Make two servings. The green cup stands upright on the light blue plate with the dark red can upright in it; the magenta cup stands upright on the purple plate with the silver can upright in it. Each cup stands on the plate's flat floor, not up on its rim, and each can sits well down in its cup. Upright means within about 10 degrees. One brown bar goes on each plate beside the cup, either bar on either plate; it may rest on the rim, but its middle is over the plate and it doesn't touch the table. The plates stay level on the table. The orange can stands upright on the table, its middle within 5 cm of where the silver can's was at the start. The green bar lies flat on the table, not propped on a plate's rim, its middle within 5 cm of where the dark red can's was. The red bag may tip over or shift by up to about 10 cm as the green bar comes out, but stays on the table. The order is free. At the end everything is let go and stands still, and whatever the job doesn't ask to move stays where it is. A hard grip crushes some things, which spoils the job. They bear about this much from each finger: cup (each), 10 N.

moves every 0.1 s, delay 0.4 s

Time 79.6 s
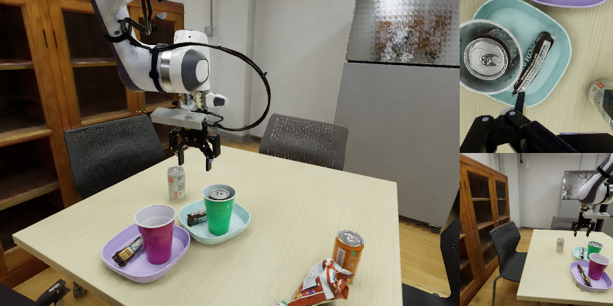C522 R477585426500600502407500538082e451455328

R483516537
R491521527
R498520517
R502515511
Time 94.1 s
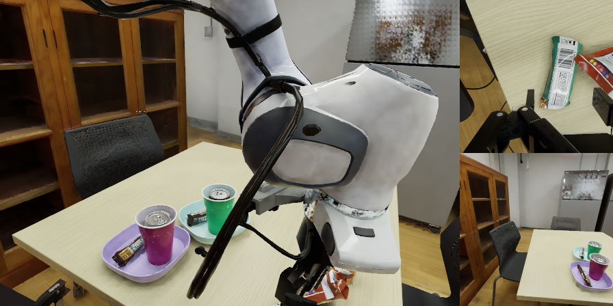C522 R532597327489598517576497565064e462447299

R506513505
R505509505
R505508504
R504508504
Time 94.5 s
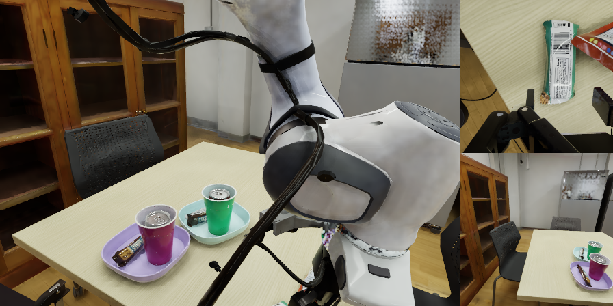C522 R536604325487597519583500555064e469451302

R503508502
R503507501
R502504500
R501502500
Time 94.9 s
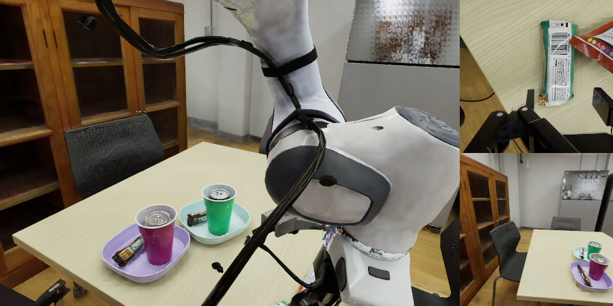C522 R536605326487597519584500554064e471453302

hold
hold
R499498500
R499498499
